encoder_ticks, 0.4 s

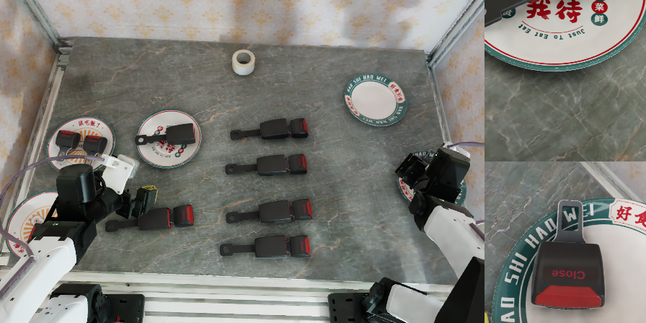R joints -22 76 28 5 12 11, 305 -460 78, 58 -45 -67, -62 -79 0, 75. L joints 2 63 19 -1 18 16, 281 244 68, 66 -33 -68, -42 -91 4, 83. Camera 3 8 839, 40 -2 -92, -1 -100 2
1801,2916,2371,2103,2188,2175,75,2066,2768,2263,2042,2257,2228,83

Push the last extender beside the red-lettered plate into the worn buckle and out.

1801,2916,2371,2103,2188,2175,74,2134,3057,2517,1927,2584,2608,83
